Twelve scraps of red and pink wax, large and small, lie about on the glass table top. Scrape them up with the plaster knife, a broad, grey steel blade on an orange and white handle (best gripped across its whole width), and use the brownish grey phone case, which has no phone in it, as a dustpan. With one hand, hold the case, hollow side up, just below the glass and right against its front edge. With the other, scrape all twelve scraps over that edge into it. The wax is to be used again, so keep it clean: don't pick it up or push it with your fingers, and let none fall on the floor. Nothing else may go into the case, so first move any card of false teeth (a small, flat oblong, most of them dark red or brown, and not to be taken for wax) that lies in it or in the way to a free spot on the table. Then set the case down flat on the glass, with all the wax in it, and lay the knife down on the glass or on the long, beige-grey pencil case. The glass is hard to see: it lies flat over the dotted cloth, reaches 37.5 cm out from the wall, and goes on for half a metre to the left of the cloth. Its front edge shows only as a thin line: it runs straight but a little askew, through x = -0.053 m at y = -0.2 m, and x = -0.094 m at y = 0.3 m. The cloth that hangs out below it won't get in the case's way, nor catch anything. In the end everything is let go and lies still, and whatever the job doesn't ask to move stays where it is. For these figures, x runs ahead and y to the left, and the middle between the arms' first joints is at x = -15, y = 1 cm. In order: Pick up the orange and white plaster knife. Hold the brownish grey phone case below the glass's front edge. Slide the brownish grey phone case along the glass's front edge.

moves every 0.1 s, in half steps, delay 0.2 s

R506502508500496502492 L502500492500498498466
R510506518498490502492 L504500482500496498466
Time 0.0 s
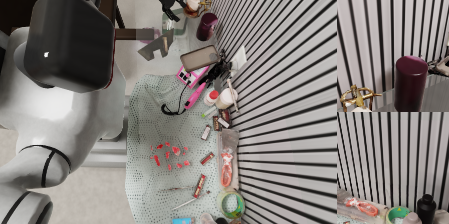C578 R508637184578555530536501407066e421617198 L511671391574558467461498408066e433627368

R523514538496480504495 L507500460498492496478
R533520553494472506500 L509502444498488494494
R543522569492462508500 L513504422498484492500
R549526577492458510500 L516504408498482490500e382468408
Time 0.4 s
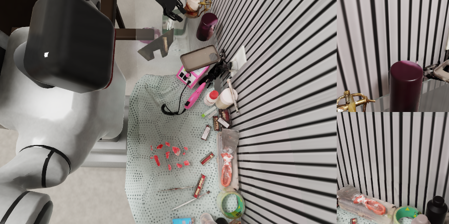C578 R511640190573558537545500411059e424617195 L512670385577556470464500407033e430628361

R553526577492458508500 L512500406496478488500
R551526575490458508500 L503504418496472490500e379428434
R553532573490458508500 L505502420498474492500
R555536571490458506500 L505504426500476492500
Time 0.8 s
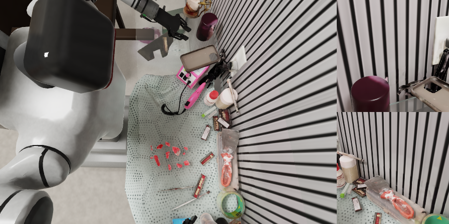C578 R521646206555565553569500428059e439616190 L517670363584549477473500404032e413623344

R559546565490458506500 L511502424500476490500e457452459
R561550561490460504500 L513502422498476492500e469460469
R563554559490462504500 L507504436496480494500
R563556559490462504500 L505508448494482496500
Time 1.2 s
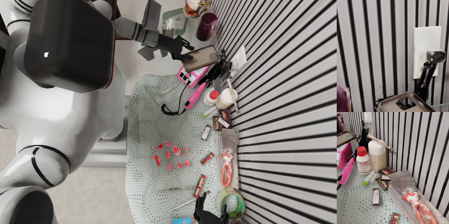C578 R532655220534571562588500453059e459613188 L521670343590542489487502401032e402612334

R557548553492466502500 L505506468494484498500
R551540547494470502500 L502506478492490500500
R535526533494480502500 L498506494494494500500
R524512522496488500500
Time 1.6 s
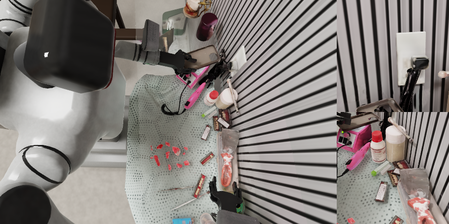C578 R543667231515576564598500478059e480606194 L522670332592538497496502400032e400610330

R512506508498494500500
R506502502
hold
hold
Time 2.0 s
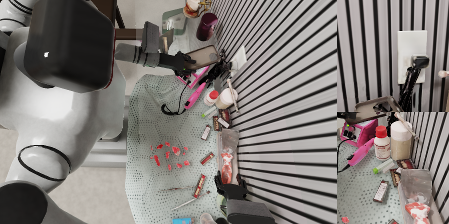C578 R547670235509577563599500486059e490600199 L522670332592538498498500400032e400610330

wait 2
R500512502 L506508500500496500500
R500524506 L510516500500492500500
R500532506 L510524496494490500500
R500532504 L506526498492492500500
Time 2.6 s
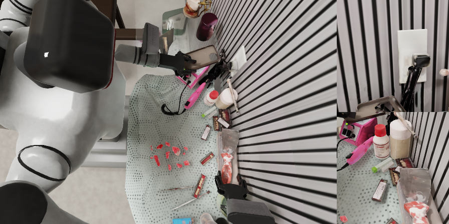C578 R547672235509577563599500486059e490600199 L523671332593538501499503400032e400610331

R500522502 L504516498492494500500
R500512504 L504508498
R500504502 L504502496
L502500498
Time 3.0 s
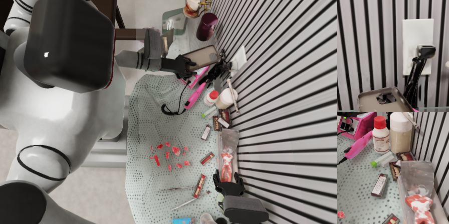C578 R547677235509577563599500486059e492600201 L523676332592539504504501400032e402613334

hold
hold
hold
hold
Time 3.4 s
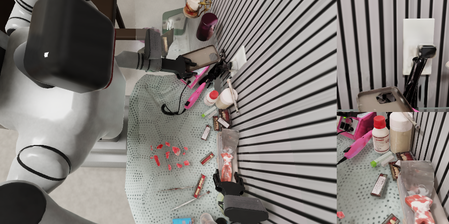C578 R548677235509577563599500486059e492600201 L524676332592538504504500400032e403614335

R500502500500500500460 L500500500500502500486
R500502500500500500460 L500500502500502498486
R500500502500500500460 L498500506500502500484
R500500502500500500463 L498500506500502500491
R500500500500500500463 L496498508500502500493
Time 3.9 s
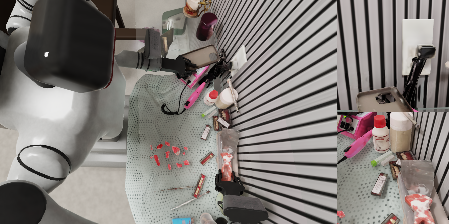C578 R547677235509577563599500486038e492600201 L524676332592538503504500400018e403614336

R500500500500500500463 L492498508
L490500508
L490500508
L490502508500502500494e494498528
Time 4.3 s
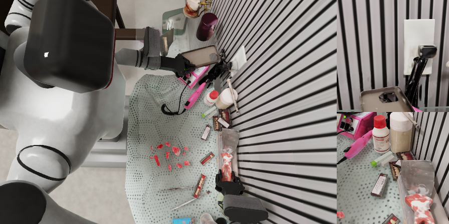C578 R547677236509577563599500486038e492600201 L523676334592538502503500400007e402614338

L490502508500502500494e496500528
L494502504
hold
hold
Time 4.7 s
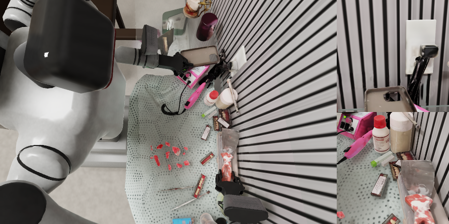C578 R547677236509577563599500486038e492600201 L521676335593538502502500400003e401613342

hold
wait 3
R496488500 L500494500
R492478500 L498486502500504500499
R488474500 L498478502
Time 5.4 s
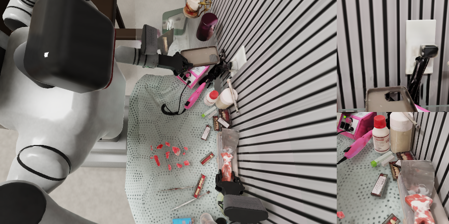C578 R547677236509577563599500485038e492600201 L521676335592538501502500400003e401613342

R488474500 L500474502500506498499
R494484502 L502484502
R498494500 L502494502
L502494498
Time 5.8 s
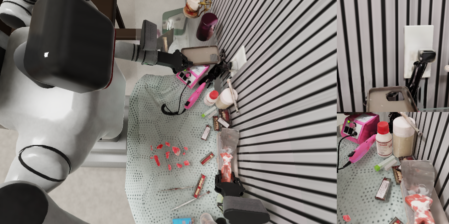C578 R546672236509578562599500486038e488603199 L520673335592538498498500400002e399611345

L502494498
L504494500
L502496502
L502496500
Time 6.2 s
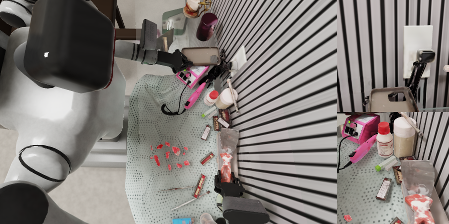C578 R545672235509578562599500486038e488603198 L520672335592538498498500400002e399611346

hold
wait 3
R498498502496494496490 L490500502502506500500
R498496502494488492490 L480500504502512500500
R492492504484472484490 L454498509502528498500
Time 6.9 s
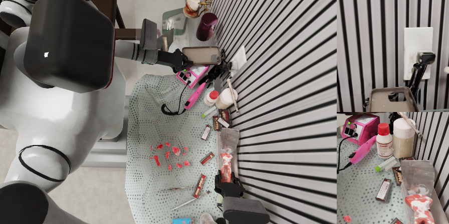C578 R546671236509578562599499486038e488603198 L520672335593538497497500400002e399611348

R488486506476460476490 L434498515502540496500
R486482510473450468490 L416504521506550498500
R484484508469446467490 L408502522506556498500
R488482508469442471490 L410502520506560496500
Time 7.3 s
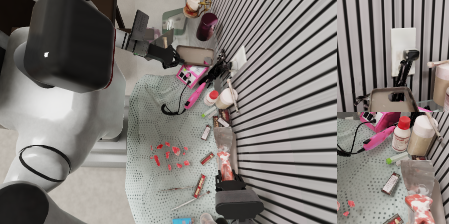C578 R545668237508584554598484510038e487604198 L510671337591536478477499403002e401604371

R494482508470440473490 L416502513506562496500
R502480506468440475490 L422500503504564496500
R504482508468438477490 L426504497502566498500e575488547
R508482508470438481490 L430506495502566498500e571502531
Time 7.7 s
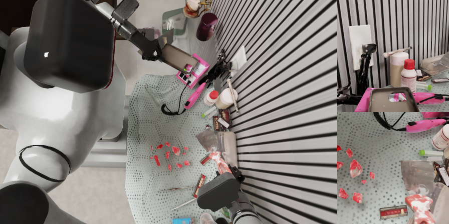C578 R542664239507592538578471555038e487603198 L491672339574535443439501421002e416593396

R510484508470436483490 L428508491502564496500
R514486508468436487490 L440526489502554498500
R516486510468436489490 L452542487500544498500
R518486510472442490490 L466554483498532498500
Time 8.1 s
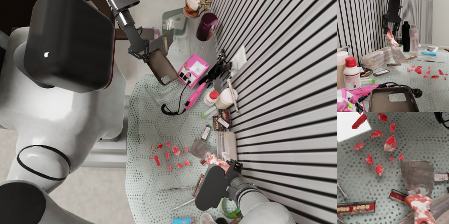C578 R543661241506598519539480590038e494597202 L475675338541535416410502456002e431595402

R518490508474448492490 L476560478498524498500
R512494506482464496490 L488542480498514498500
R508496504490478496490 L496522484496508500500
R504500500494490498490 L498514494
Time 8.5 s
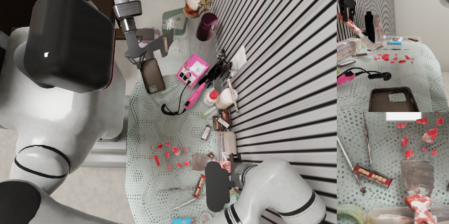C578 R546659242508600503499497600038e500592208 L467686336523536410403502476002e441606397

L502512496
L502506498
Le492502496
Le492500500
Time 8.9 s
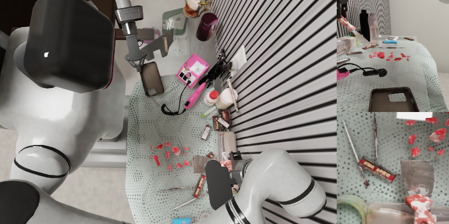C578 R547659243509600501492500600038e501590210 L467689335521535409402502479001e444612393

L496502500
hold
hold
hold
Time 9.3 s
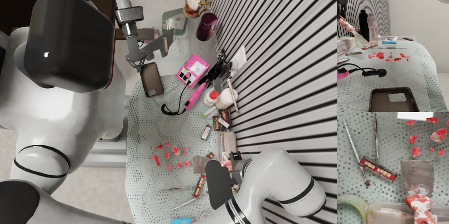C578 R547659243509600500492501600038e501590210 L467690334520535408402502479001e443613392

hold
hold
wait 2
L500500500500500500514
L500500500500500500512
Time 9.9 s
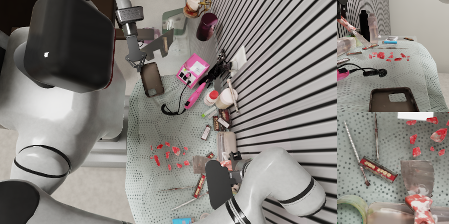C578 R547659242509600500492501600038e501590210 L467690334520535408402502479001e443613392

L500500500500500500508
hold
hold
hold
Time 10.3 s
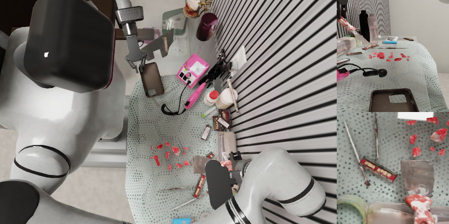C578 R547659242509600500492501600038e501590210 L467690334520535408402502479012e443613392

L500502500504494502500
L500506500506490504500
L496508508506490504500
L500506506504492502500
L502502504502496502488
L500502504502498502488
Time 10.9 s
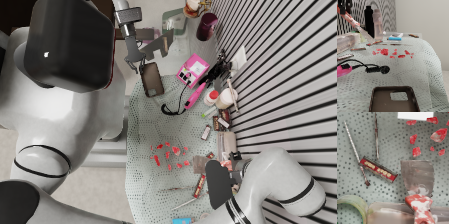C578 R547659242509600500492501600038e501590210 L467690334524537410403501474012e440610394

hold
hold
hold
hold
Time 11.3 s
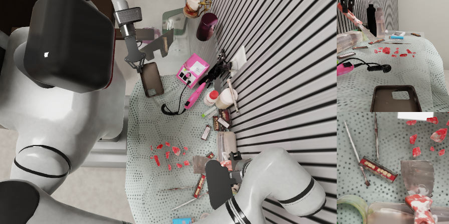C578 R547659242509600500492501600038e501590210 L467690334525538411404500473002e439609395

hold
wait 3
L496490500
L494478498
L464482493498508500499
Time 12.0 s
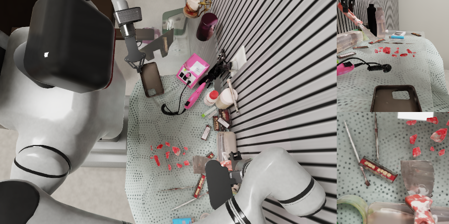C578 R547659242509600500492501600038e501590210 L467690334525538411404500473002e438608395

L438492487498516498499
L408496474498522498499
L393496466496524500499
L411502464498520502499
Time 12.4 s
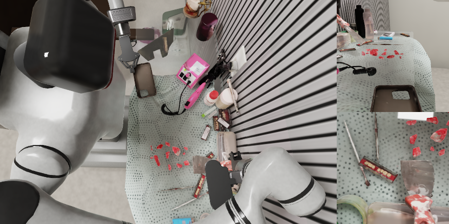C578 R547659242509600500492501600038e501590210 L458688332519538410402501480002e436606397

L441506459498514500499
L477516428498508498499e476522476
L496528400e475532466
L508524376
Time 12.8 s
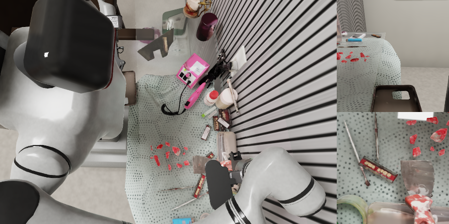C578 R547659242509600500492501600038e501590210 L442690325507538408400501493002e432607395

L508522368
R500508498 L512508362496498500499
R500518498 L510498360e473534448
R498526498500498500490 L512492360496496498499e473536440
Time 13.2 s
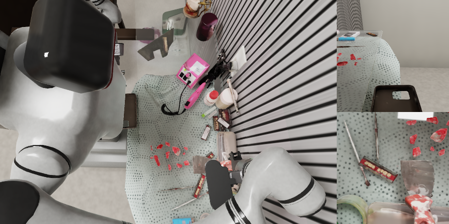C578 R547659242509600500492501600038e501591210 L443696300507538408400501493002e429613388

R498528500 L512494360
R498520500 L510492370
R500512500 L514490380498498498499
R500508498 L513492416e491522446
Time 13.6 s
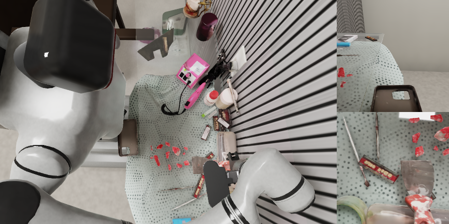C578 R547664242509600500491501600038e500593210 L445696273509538408400501491002e425620377

R500510498 L511490444e489514458
R500510500 L510494472
R500508500 L512496486
R500504500 L512498494
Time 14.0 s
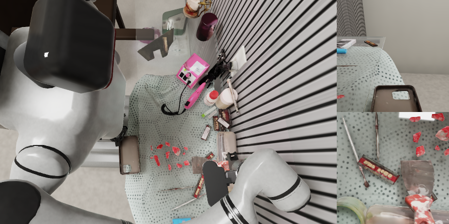C578 R547665242509600500491501600038e500594210 L447696258510538408401501490002e425625368

L512498494
L510496496
L508496496
L506496496
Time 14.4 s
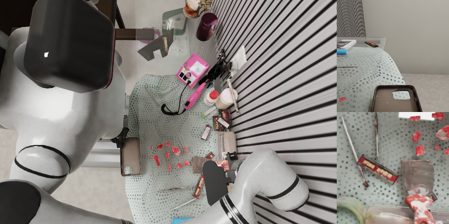C578 R547666242509600500491501600038e500594210 L448696257509538408400501490002e426625367

L506496496
L506496496
L506496496
L504496498
L504496498
L504498498
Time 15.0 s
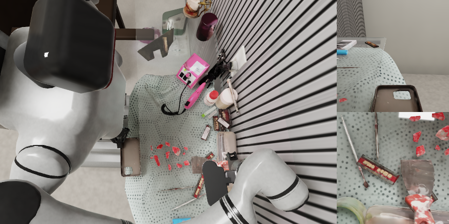C578 R547666242509600500491501600038e499594209 L449696257509538408400501490002e426625367

R488502496502502502490 L502498498
R476504492502506504490
R454506487500512506490
R438508483500514508490
R430510481500516510490
R430508481500518510490
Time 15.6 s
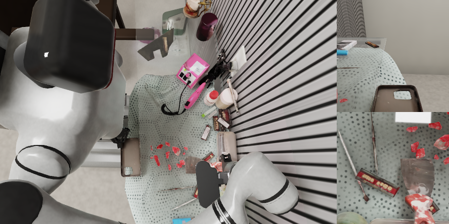C578 R540668240506600500497500600038e497597207 L449696257509538408400501490002e427626367

R430508485502516510490
R430508487502516508490
R430508489502518508490
R428508491502518510490e469508471
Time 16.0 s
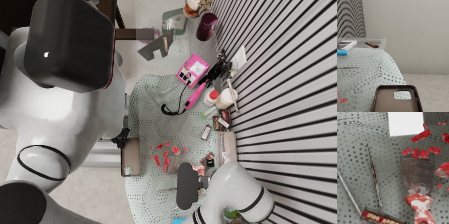C578 R526670237499600500510500599038e491602201 L449696257509537408400501490002e427626367

R428510493502518510490e471504468
R432508491502516508490
R430508497502516508490
R428508499502516508490
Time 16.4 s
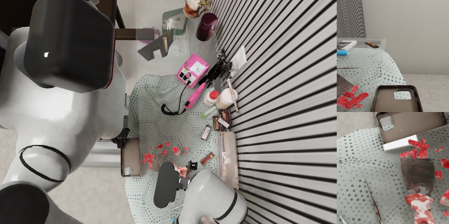C578 R511672235493600502524499597038e484605196 L449696257509537408400501490002e427626367

R430508509504510508490e472502476
R432510513504506510490e480494476
R458488507
R480468504
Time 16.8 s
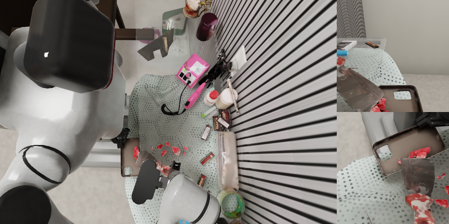C578 R496674237488599505534499594038e478607193 L449696257509537408400501490002e427626367

R504458506500496498490
R520454510500490496490e544450495
R550466521498480492490e560442509
R579480531498472490490
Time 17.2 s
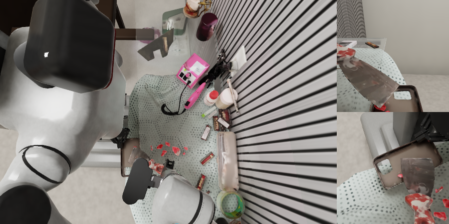C578 R493668238486599506533499594038e480604192 L449696257509537408400501490002e426626367

R595486544500468486490
R599486550500466486490
R601484552500464486490
R601482554502464486490
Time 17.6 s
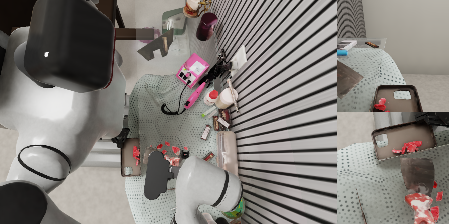C578 R509664245492600503512498599038e492596198 L449695257509537408400501490002e426626367

R599484552500466486490
R599484552500466486490
R591484550500468488490
R583486545500472488490
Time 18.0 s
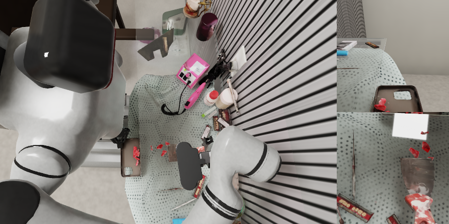C578 R530661255501600502485498599038e501589210 L449695257509537408400501490002e426626367

R557490533502480492490
R534492521502490494490
R514496510
R504496504
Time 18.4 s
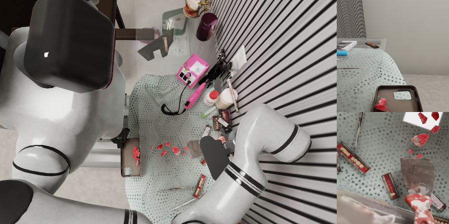C578 R544659262507600503468500595038e506585219 L449695257509537408400501490002e426626367

hold
hold
R502510500
R504520498498502500490
R504530498498506500490
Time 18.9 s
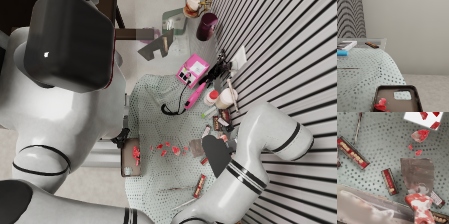C578 R545659263508600503467500594038e506585220 L449695257509537408400501490002e426626367

R504530500
R500526500
R500520500500502502490
R488512494
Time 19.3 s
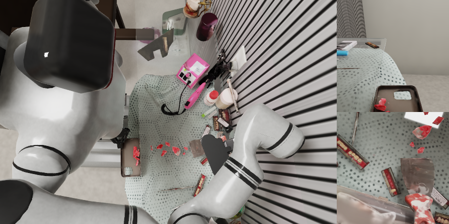C578 R546665263509600502469501595038e506587220 L449695257509537408400501490002e426626367

R476506490500504502490
R454506479498508506490
R437508471496510510490
R429510467496508510490
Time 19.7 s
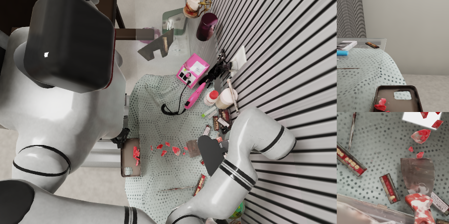C578 R542667262507600502472500596038e504589218 L449695257510537408400501490002e426626367

R429510469498508510490
R427512471498510510490
R427512471498510510490
R428510473498508510490
